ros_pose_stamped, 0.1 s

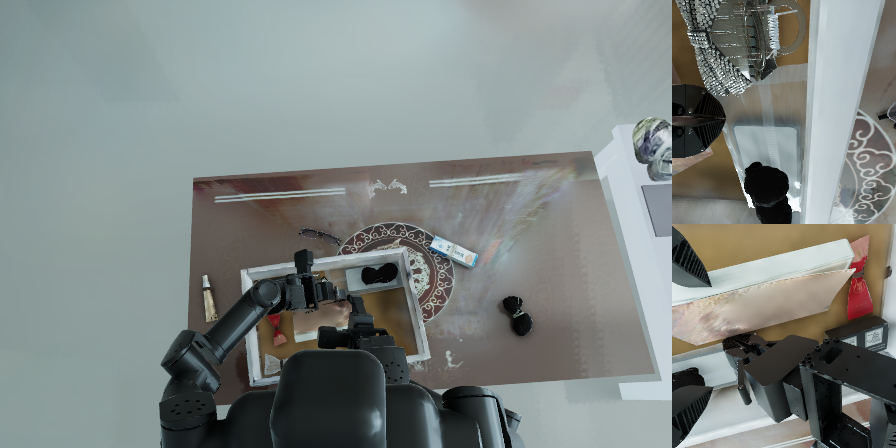R 299 -42 115, 49 25 -83, 87 -14 47, 89. L 364 -33 29, 8 -57 -82, 9 -81 57, 0. Camera 78 -20 1470, 34 0 -94, -4 -100 -1
right_pose: {position: {x: 0.2994, y: -0.0420, z: 0.1151}, orientation: {x: 0.703, y: 0.651, z: 0.276, w: 0.081}}
right_gripper: {position: 0.0889}
left_pose: {position: {x: 0.3636, y: -0.0331, z: 0.0294}, orientation: {x: 0.952, y: 0.053, z: 0.026, w: 0.299}}
left_gripper: {position: 0.0000}

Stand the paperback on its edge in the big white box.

right_pose: {position: {x: 0.3120, y: -0.0466, z: 0.1227}, orientation: {x: 0.704, y: 0.645, z: 0.284, w: 0.094}}
right_gripper: {position: 0.0842}
left_pose: {position: {x: 0.3540, y: -0.0347, z: 0.0235}, orientation: {x: 0.954, y: 0.045, z: 0.016, w: 0.296}}
